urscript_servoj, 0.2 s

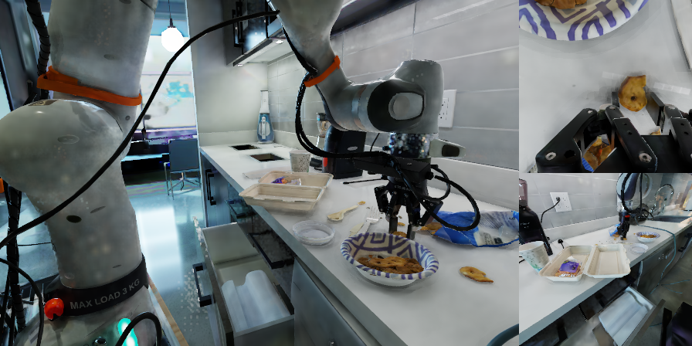R joints -19 19 1 -121 0 140 -14, 551 -176 12, -1 0 -100, 7 100 0, 33. Camera -13 -449 290, 55 80 -24, 82 -58 -4
servoj([-0.3283, 0.3329, 0.0150, -2.1036, -0.0036, 2.4383, -0.2483])
rq_move(153)

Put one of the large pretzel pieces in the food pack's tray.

servoj([-0.3294, 0.3307, 0.0133, -2.1037, -0.0021, 2.4350, -0.2521])
rq_move(152)
